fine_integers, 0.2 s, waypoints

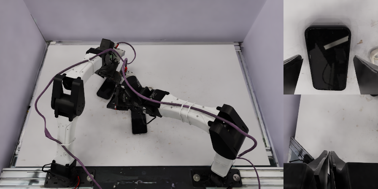R 258 135 170, 40 73 -56, 29 -68 -68, 0. L 484 163 38, 35 -15 -92, -43 -90 -1, 85. Camera -153 1 944, 51 0 -86, 0 -100 -1
25839,13486,17043,-22331,-1319,-6291,0,48430,16323,3822,29362,-6637,5834,8533

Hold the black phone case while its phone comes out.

25865,13460,17106,-22355,-1273,-6218,0,47830,16524,1822,29540,-6679,5174,8600
